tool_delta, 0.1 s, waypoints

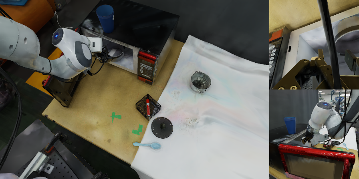R -143 769 615, 44 81 38, -62 -3 78, 45. Camera 966, 0 89 46, 100 0 0

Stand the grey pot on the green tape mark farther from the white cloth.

R495516542502498498499
